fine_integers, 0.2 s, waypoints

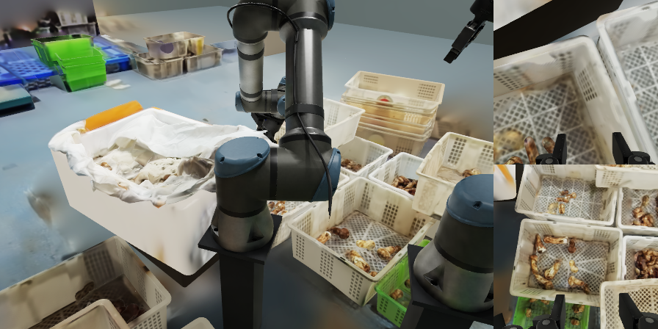R 499 -206 752, 13 33 -93, 93 -36 0, 50. L 596 372 304, -11 37 -92, 76 63 16, 44. Camera -580 16 979, 81 28 -52, 33 -94 0
49870,-20625,75229,-23893,-16456,-4399,4988,59590,37215,30359,-11769,-25985,-4283,4426

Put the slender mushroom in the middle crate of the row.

49866,-20615,75230,-23889,-16459,-4387,4943,58000,40680,36960,-13248,-25530,-3273,4419
